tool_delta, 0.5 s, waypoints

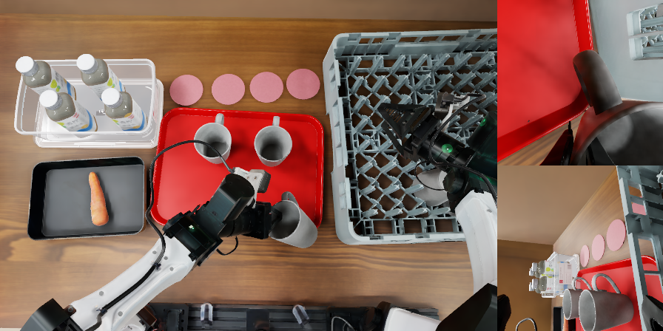R 257 672 256, -68 31 66, 38 92 -4, 88. L 42 776 77, 70 70 15, 71 -67 -19, 11. Camera 880, -2 97 23, 100 2 0

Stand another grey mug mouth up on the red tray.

R550595401431492416501 L543460498562505555489
